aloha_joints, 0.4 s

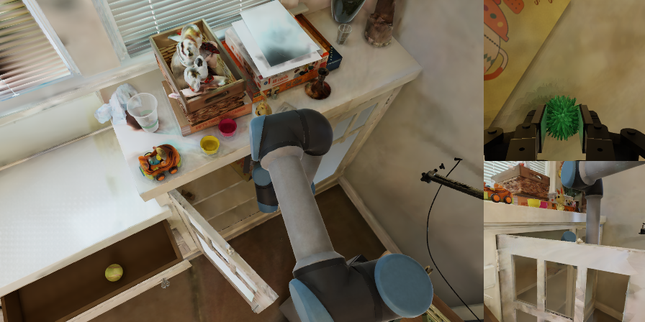R joints -208 2 92 -226 -104 -74, 592 -228 42, 46 -52 -72, 47 -55 69, 26. Camera 158 291 1256, 35 -31 -89, -65 -76 1
[-3.626, 0.040, 1.600, -3.939, -1.820, -1.295, 0.30]

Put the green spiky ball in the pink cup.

[-3.590, 0.031, 1.653, -4.025, -1.823, -1.320, 0.30]
